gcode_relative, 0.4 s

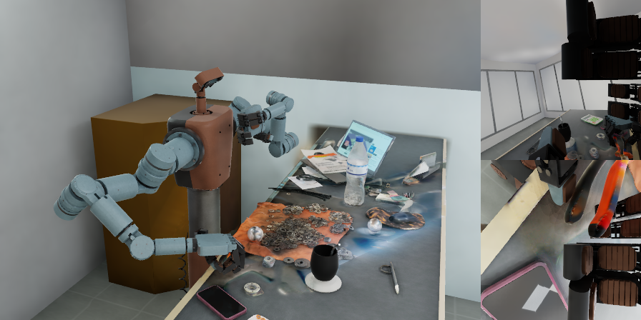R 292 -479 23, 3 0 -100, -99 -13 -3, 37, tips -69 -72 108, -81 -125 116, -54 -127 111, -14 -82 61, 5 -92 52. L 274 -66 332, 86 -51 3, -51 -83 22, 78, tips -75 66 113, -90 156 115, -66 167 113, -12 82 61, 8 92 54. Base. Head -6 49. Camera 770 -1669 850, -32 88 -34, 94 34 0

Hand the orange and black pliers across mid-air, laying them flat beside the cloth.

T1 G91 G1 X0.8 Y0.3 Z-7.9 A-0.1 B-0.1 C0.0 S57.8
T1 M100 (thumb) -2.7 3.6 3.5
T1 M100 (index) -3.3 -6.9 1.4
T1 M100 (middle) -7.2 -16.5 3.9
T2 G91 G1 X0.0 Y0.0 Z0.0 A0.0 B0.0 C0.0 S80.6
